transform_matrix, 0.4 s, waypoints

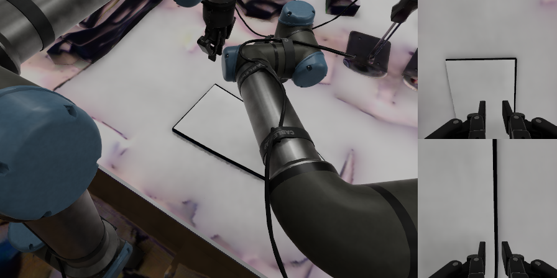R 657 52 120, 0 0 -100, 100 -9 0, 24. L 589 221 276, 0 0 -100, 100 -8 0, 25. Camera 102 -45 822, 41 22 -89, 53 -84 3
right matrix: 0.091 0.996 -0.003 0.657 0.996 -0.091 -0.001 0.052 -0.001 -0.003 -1.000 0.120; gripper: 0.024
left matrix: 0.078 0.997 -0.003 0.589 0.997 -0.078 0.003 0.221 0.003 -0.004 -1.000 0.276; gripper: 0.025

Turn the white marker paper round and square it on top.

right matrix: 0.096 0.995 0.000 0.658 0.995 -0.096 0.002 0.030 0.002 0.000 -1.000 0.195
left matrix: 0.077 0.997 -0.004 0.589 0.997 -0.077 0.004 0.221 0.003 -0.005 -1.000 0.276; gripper: 0.024
